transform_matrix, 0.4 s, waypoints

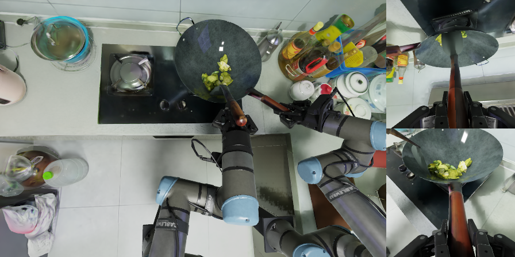R 596 -211 219, 48 46 -74, 69 -73 -1, 37. L 561 42 360, 89 -13 -45, 19 98 8, 29. Camera 421 221 848, 14 -10 -98, -2 -99 10
right matrix: 0.541 0.688 0.483 0.596 0.508 -0.725 0.464 -0.211 0.670 -0.005 -0.742 0.219; gripper: 0.037
left matrix: -0.425 0.189 0.885 0.561 0.157 0.979 -0.133 0.042 -0.892 0.082 -0.445 0.360; gripper: 0.029

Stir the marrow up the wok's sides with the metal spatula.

right gripper: 0.000
left matrix: -0.343 0.177 0.922 0.589 0.142 0.981 -0.135 0.041 -0.929 0.085 -0.361 0.305; gripper: 0.000
